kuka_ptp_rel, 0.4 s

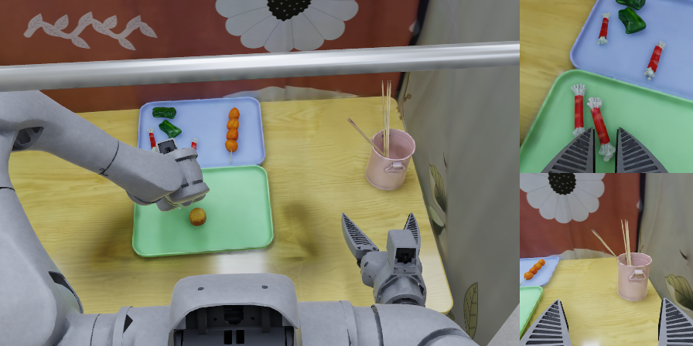R joints -143 5 8 -166 4 -25 6, 356 -265 158, 93 -2 -37, -3 -100 -1, 119. L joints -41 28 142 -126 -164 -35 53, 510 145 23, 44 15 -88, 33 -94 0, 26. Camera -236 -16 1149, 58 -2 -81, -4 -100 0

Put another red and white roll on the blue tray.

L: PTP_REL {A1 0.08, A2 0.02, A3 -0.29, A4 0.32, A5 -0.09, A6 0.45, A7 0.34}
L: GRIP(12.8)
